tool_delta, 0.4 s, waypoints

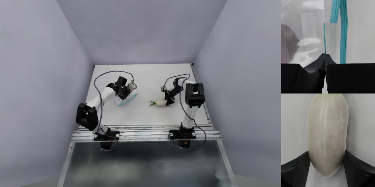R 212 917 435, -70 64 -31, -10 35 93, 54. L -149 838 445, 28 91 30, 62 6 -78, 1. Camera 951, -2 87 50, 100 2 0

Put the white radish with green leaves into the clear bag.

R501501504499503501484 L533490479506517497499
